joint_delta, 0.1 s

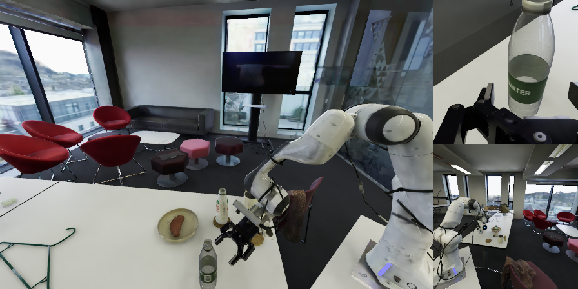R joints 32 28 13 -124 122 137 23, 390 530 133, 6 90 -42, 100 -7 -1, 86. Camera 52 820 747, 74 -56 -37, -60 -80 1

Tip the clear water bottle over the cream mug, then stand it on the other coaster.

R509520500528497522507500
